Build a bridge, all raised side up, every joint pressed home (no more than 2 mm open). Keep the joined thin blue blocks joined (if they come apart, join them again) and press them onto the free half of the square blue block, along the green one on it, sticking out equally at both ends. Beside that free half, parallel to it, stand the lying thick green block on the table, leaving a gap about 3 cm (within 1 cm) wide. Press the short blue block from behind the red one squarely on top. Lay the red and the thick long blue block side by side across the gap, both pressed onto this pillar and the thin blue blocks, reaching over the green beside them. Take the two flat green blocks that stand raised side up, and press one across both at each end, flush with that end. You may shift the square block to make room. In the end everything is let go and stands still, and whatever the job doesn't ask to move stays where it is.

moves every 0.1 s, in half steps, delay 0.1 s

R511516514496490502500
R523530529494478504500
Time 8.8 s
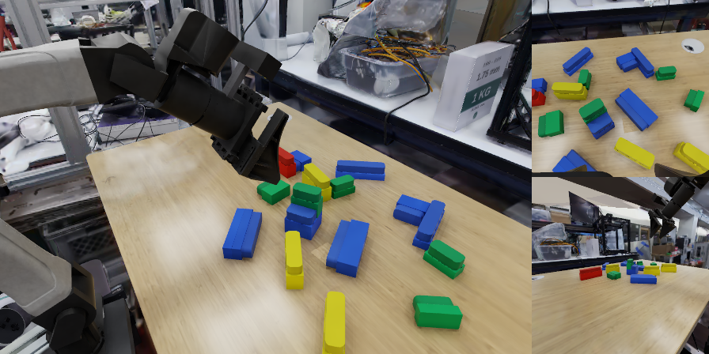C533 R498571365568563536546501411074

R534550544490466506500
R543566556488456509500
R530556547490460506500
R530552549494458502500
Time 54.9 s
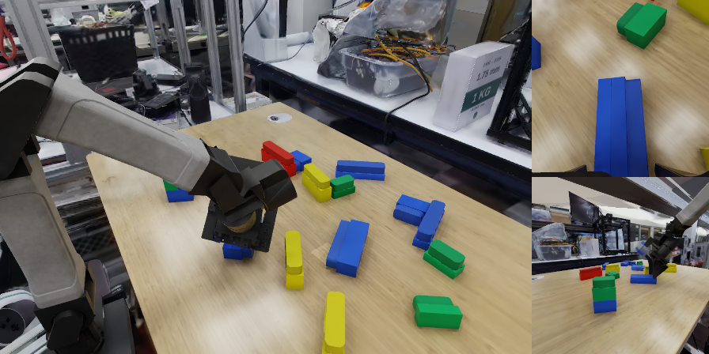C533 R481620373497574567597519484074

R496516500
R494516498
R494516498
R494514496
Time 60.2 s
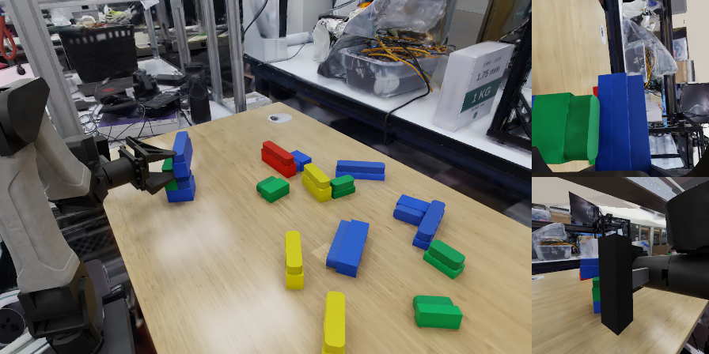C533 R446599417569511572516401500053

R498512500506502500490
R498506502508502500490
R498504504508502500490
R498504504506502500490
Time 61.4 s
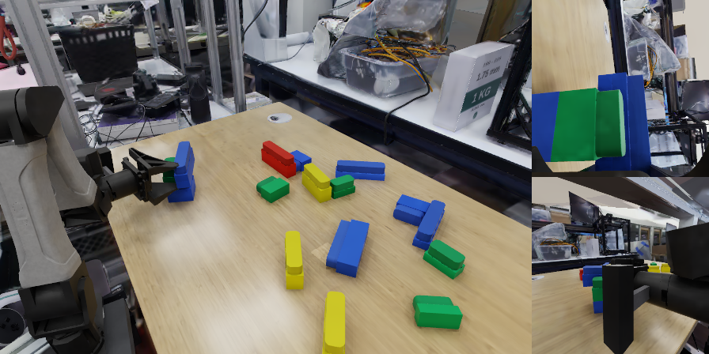C533 R446605416569510571517401498053

R498494504
R498494504
R498494506
R498494506
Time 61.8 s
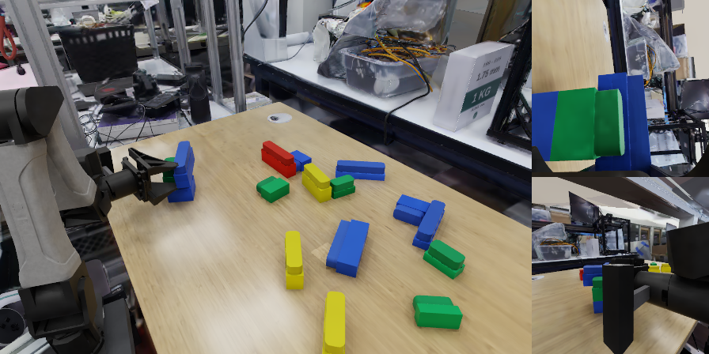C533 R445605416570510571516401498053

R498496506
R500498504
hold
hold
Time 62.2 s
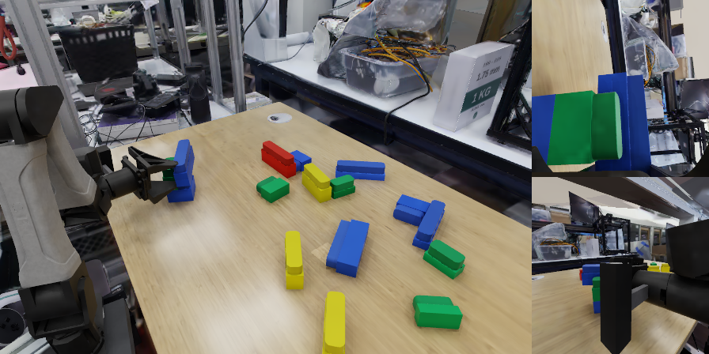C533 R445604416570509571516401497053

hold
R498504498498498502490
R494510498496498506490
R494512496496498508490
R494510496496498506490
R496504498
R496498498
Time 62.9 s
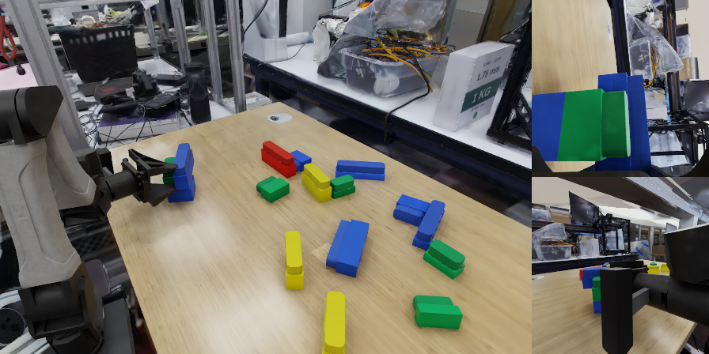C533 R445606416569512571517402500053

R498496498
R498496498
R498496498
R498496498
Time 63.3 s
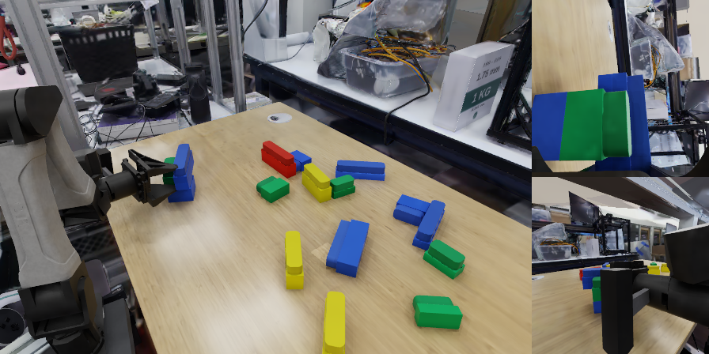C533 R445606416569512571518402500053

hold
hold
hold
hold
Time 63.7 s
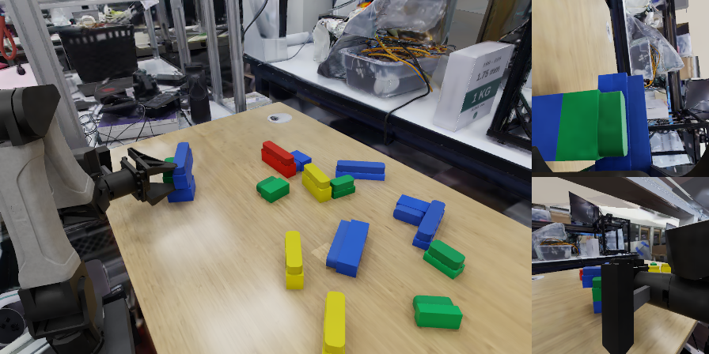C533 R444605416569512571519402499053

R500508500496498500490
R500514498494498500490
R500512498
R502516498494500498490
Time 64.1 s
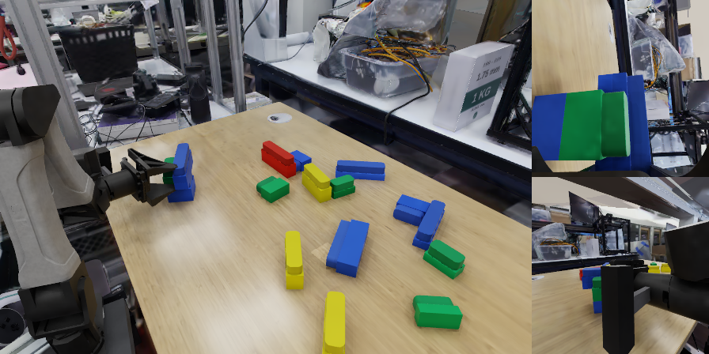C533 R444606416569513571519402500053

R502520496492500498490
R502522496492500498490
R502528498494500498490
R500532498498500498490
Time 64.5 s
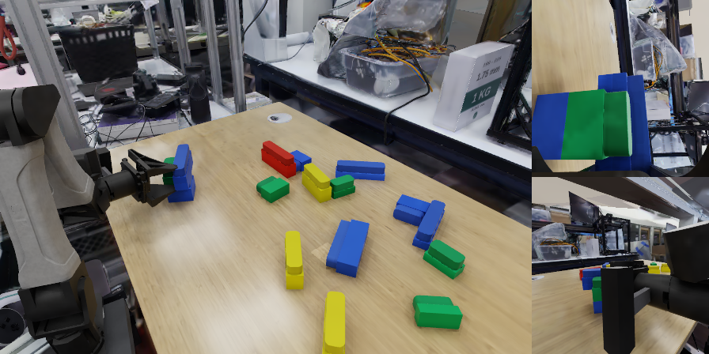C533 R444607416569514571519402501053

R500534498
R500530498
R502524496
R502524494
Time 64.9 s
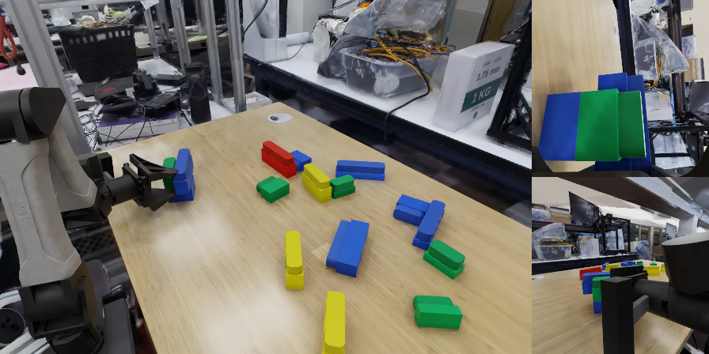C533 R444610416569514571519402500053

R502526492
R502528492
R502528492494500498490
R502528492492500498490
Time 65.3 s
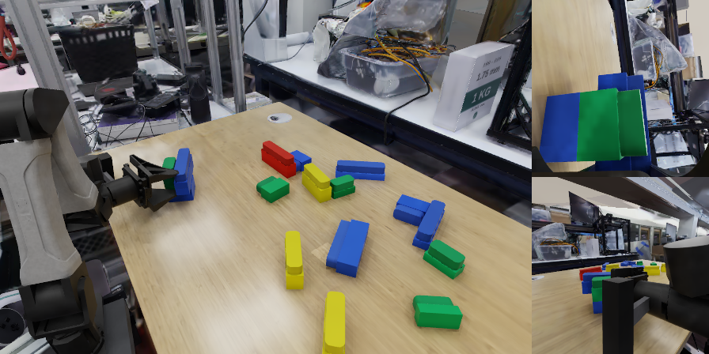C533 R444610416569512572520402497053

R502522492492500498490
R502516494492500496490
R502510494492500496490
R502506494492500496490
R502506496492500498490
R502506496492500498490
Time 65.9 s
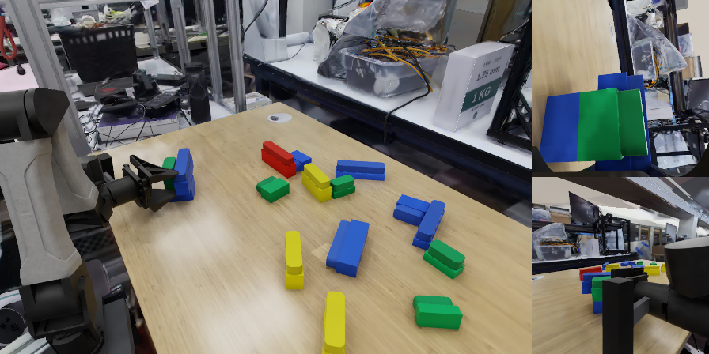C533 R444610416569512572520402497053

R502508496492500498490
R502508496494500498490
R502508496494500498490
R502508496494500498490
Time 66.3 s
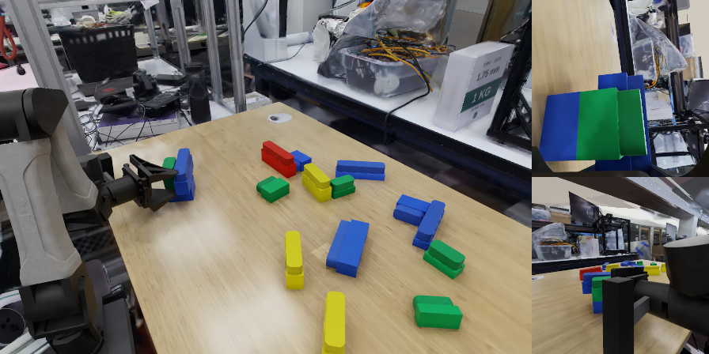C533 R444610416569513572520402498053

R502508496494500498490
R502508496
R502508496
R502506496
R502504498
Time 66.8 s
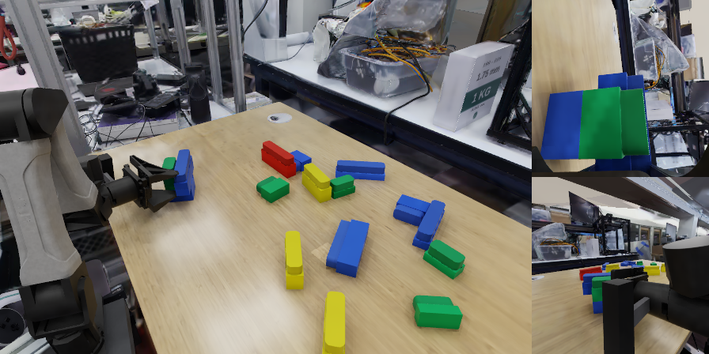C533 R444611416569514572519402500053

hold
hold
hold
R500500500502502500515
R500500500502500500515
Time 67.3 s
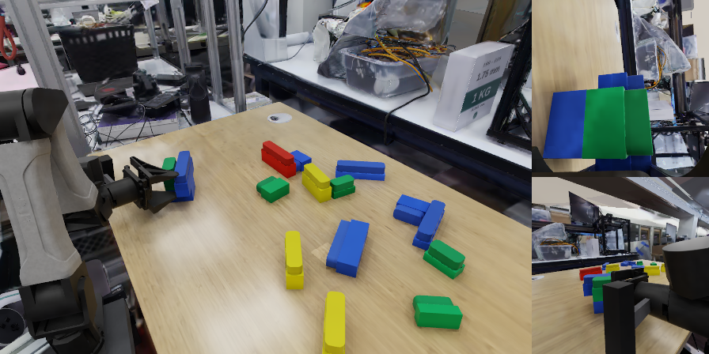C533 R444611416568514571519402501053

R500500500502502500515
hold
hold
hold
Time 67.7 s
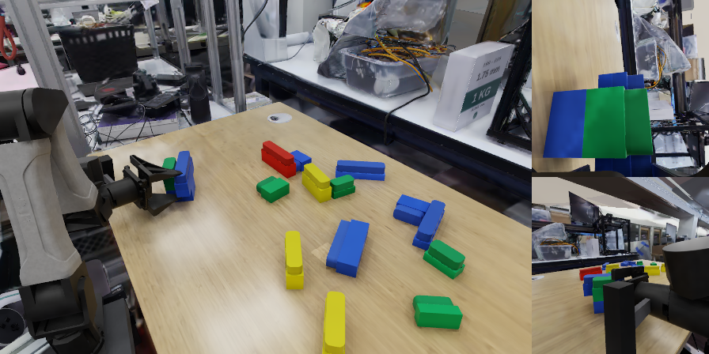C533 R444611416569514571519402501067

hold
hold
R500494502
R500494502
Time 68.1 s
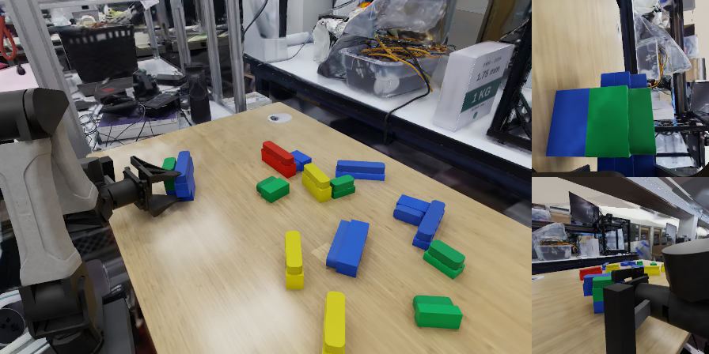C533 R444612415569515571519402502067

R500494502
R498494504
R498496504
R498496504
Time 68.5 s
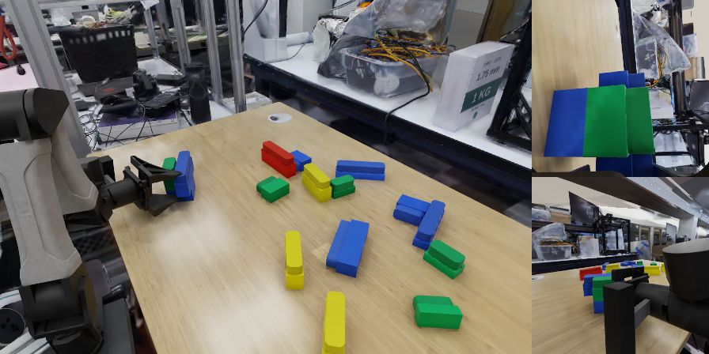C533 R444611415569514571519402501067

hold
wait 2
R496500496498498500500
R492500492
R487502485
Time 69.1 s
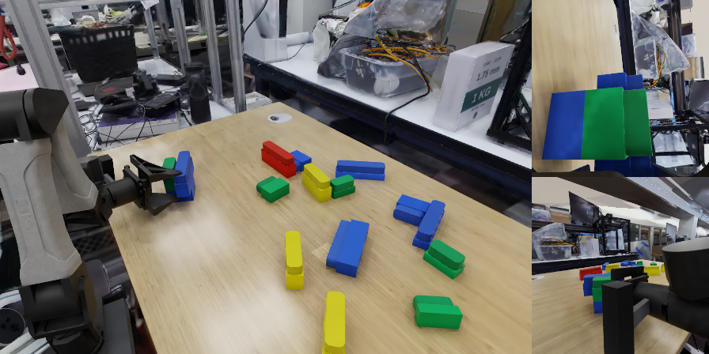C533 R444611416569514571519402500067

R485502479
R483502471
R482500465
R478482459
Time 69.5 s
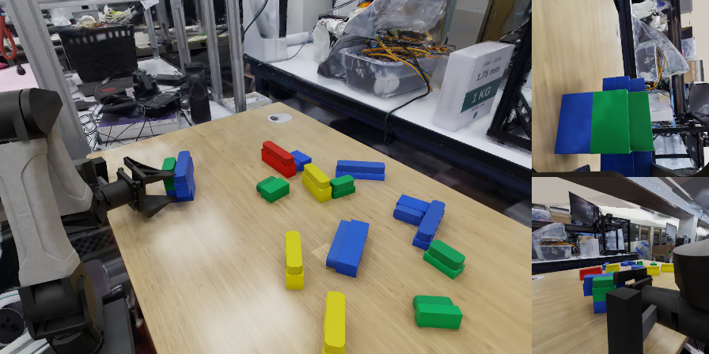C533 R440612414568514572519402501067

R476464455
R478438459504504506500
R484426461507506512500
R509428482511510519500
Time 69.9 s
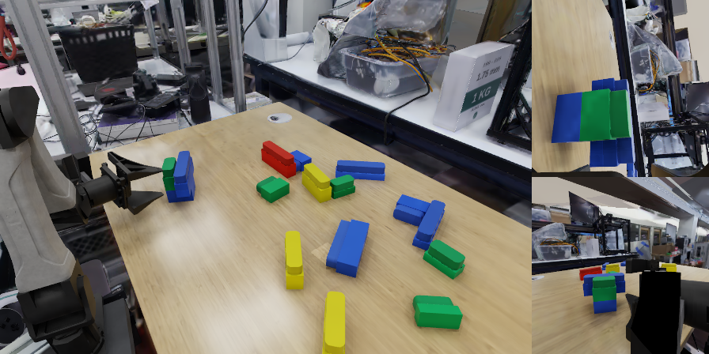C533 R435604410567512574521402496067

R528434503515512525500
R547444526516514531500
R560452535516512535500
R566462537514510539500
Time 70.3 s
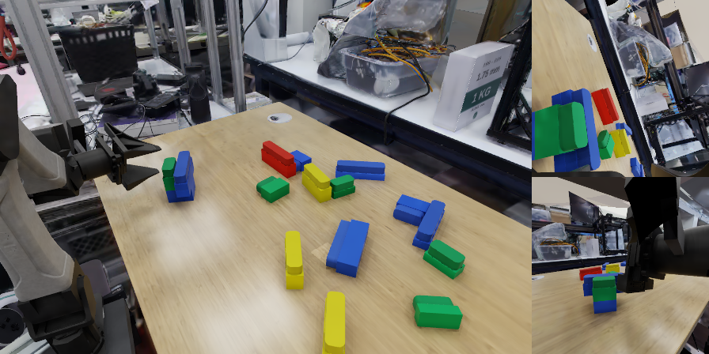C533 R438590412570511570534408481067

R566472537512508541500
R545492524504504532500
R549502520502504536500
R555510519502506540500
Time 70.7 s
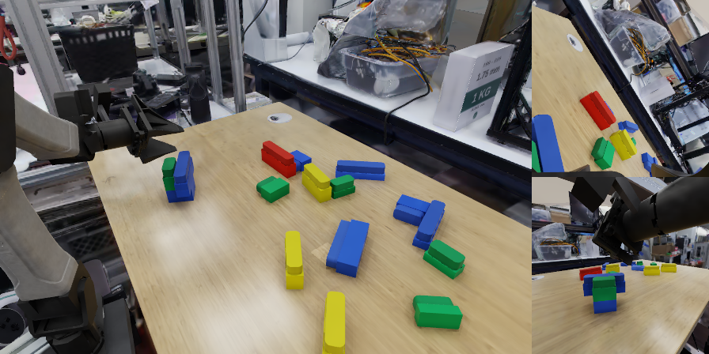C533 R449582419574517566547418468067

R569510521504512546505
R577516520506516550505
R571542517500516550506
R565564511495514552500
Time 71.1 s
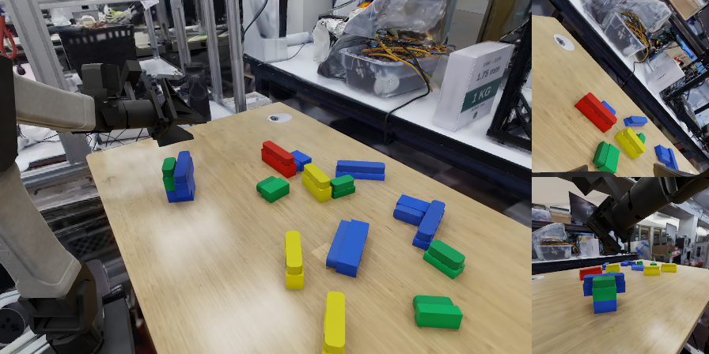C533 R461578423575526560558432456071

R560574503495516554500
R558574499497518554500
R556574495499522554500
R554576493498522552500
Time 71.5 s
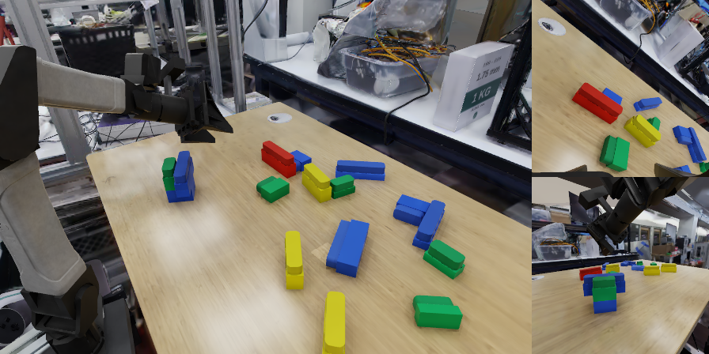C533 R474585425574542552567447448073

R550580490498524552500
R547584486498526552500
R545586484500526552500
R541584482500526548500
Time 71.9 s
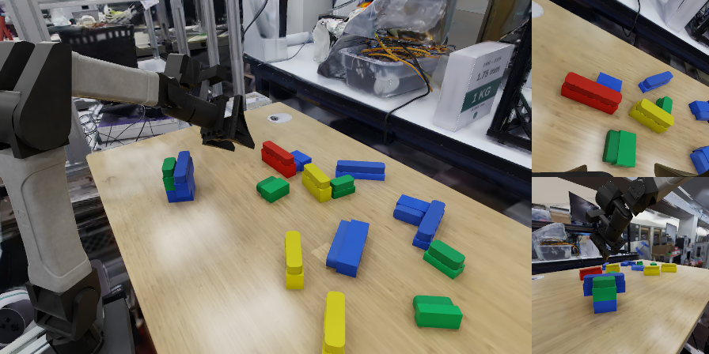C533 R484595425570557542568463437073

R525570483500520540500
R517562489500514532500
R510552494499510524500
R512546497499506520500
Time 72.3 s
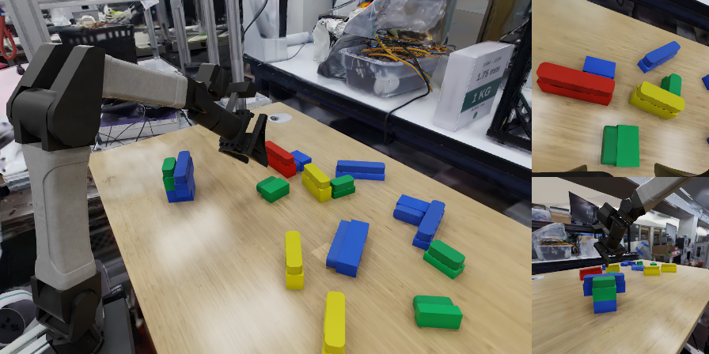C533 R491605424564569534565474429073

R514542495499506516500
R514534493499506514500
R512530493499506512500
R512524493501504512500
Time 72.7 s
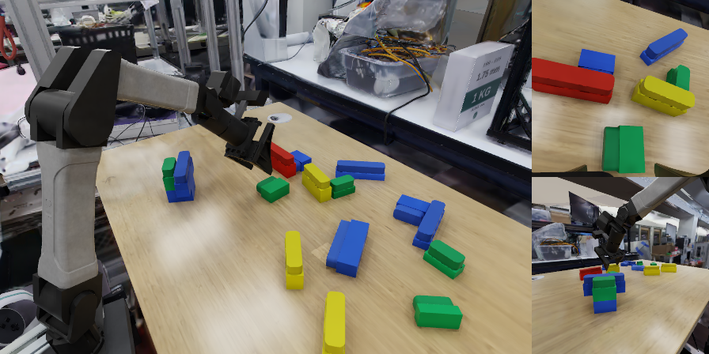C533 R493609425562571532564477427073

R512524493501504512500
R512524493499504512500
R512524493498504510500
R506522494498502510500
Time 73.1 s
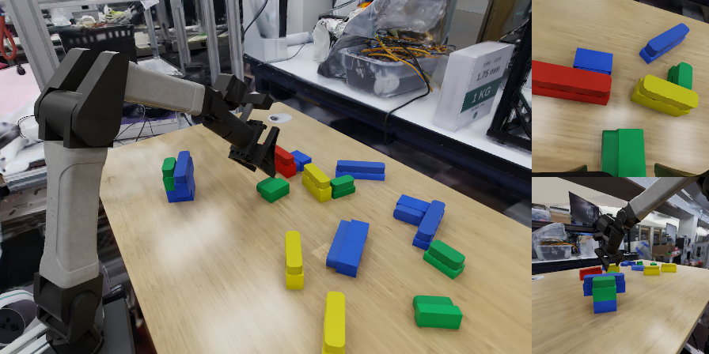C533 R495611425561572532564479426073

R502518490498502508500
R502514490498502508500
R502512490498502508500
R502512490498502508500
R502512490498502506500
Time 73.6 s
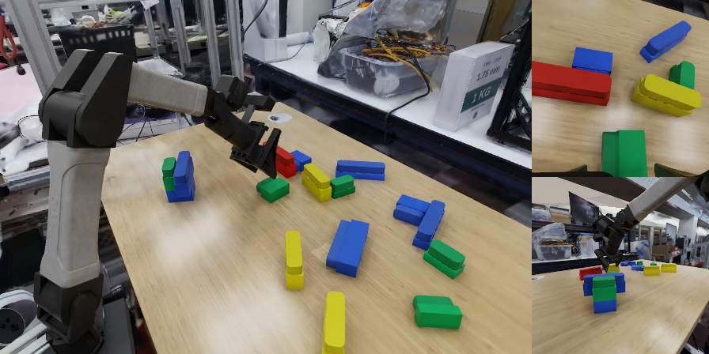C533 R495612425561573532563480425073

R502510490498500506500
R498508494
R496506496
R496504498
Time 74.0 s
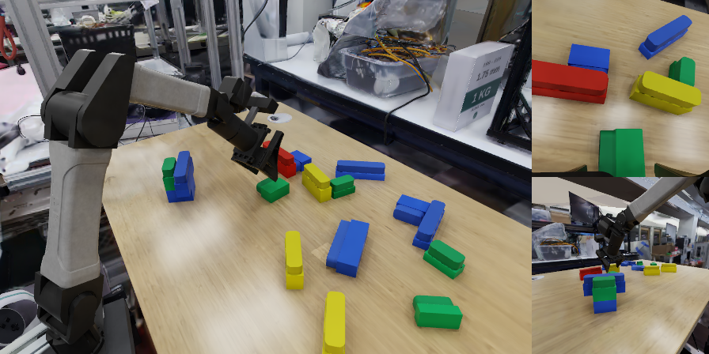C533 R496613424559575531564481425073

hold
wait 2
R504506502
R508510502
R510514504
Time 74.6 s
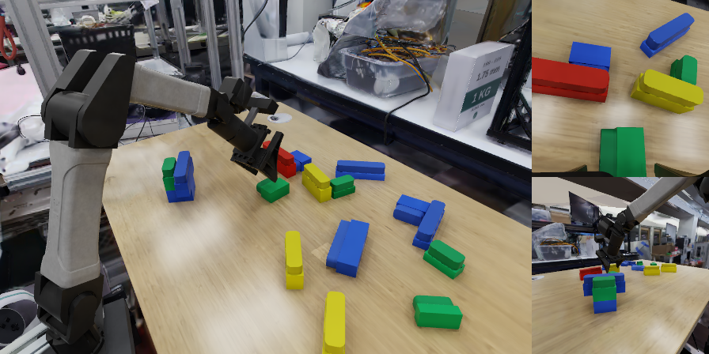C533 R495614424558575531564481425073

R514512505
R518508507502500496500
R521506511
R519498513504500494500
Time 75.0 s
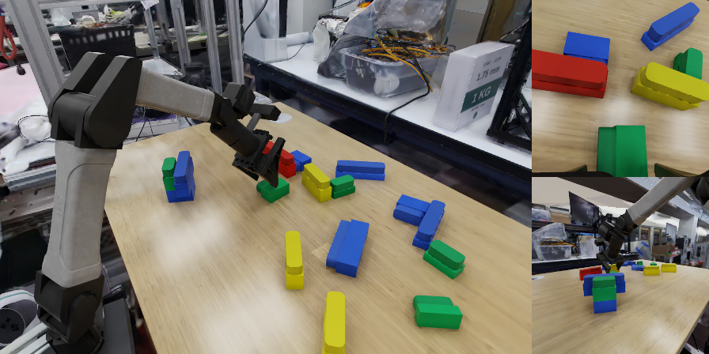C533 R496618423557577529564481425073

R521498515504500494500
R523496515504500494500
R525498517506500494500
R525500515504500494500
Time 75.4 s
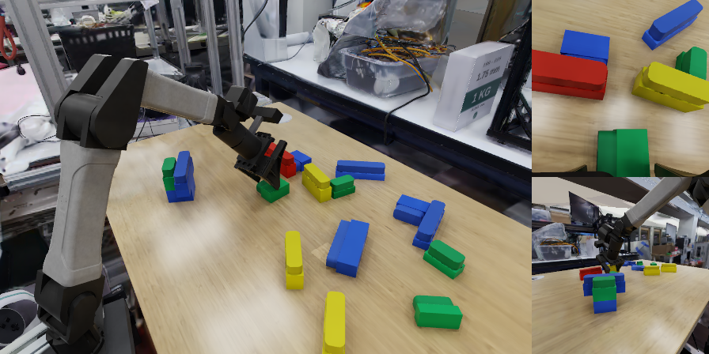C533 R497620424557577528563481425073

R525500515504498494500
R525500517504498494500
R525500517506498494500
R523498517506498494500
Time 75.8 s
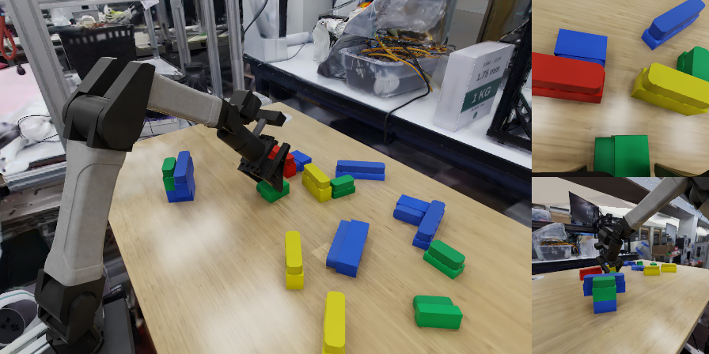C533 R499622425557577528563480425073

R521498517506498494500
R521496517506498494500
R517492517506498494500
R515490515504498494500
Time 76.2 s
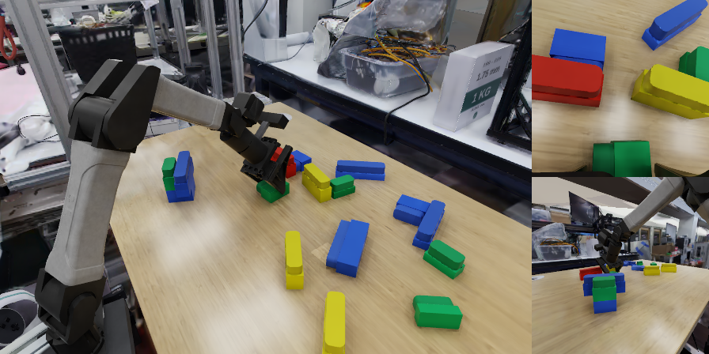C533 R500624425557577528563480425073

R515488513504498494500
R513488511504498496500
R512488509504498496500
R510490510504498496500
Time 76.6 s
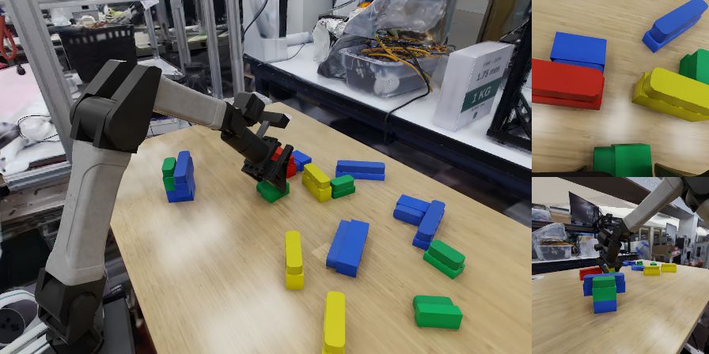C533 R501623426558577529563481425073

R510492508
R506494506
R504496504
hold
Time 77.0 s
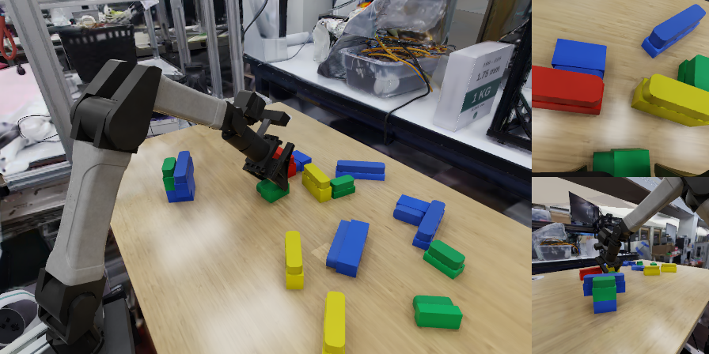C533 R502622427559575530563481425073

hold
hold
hold
R500500500500500500460
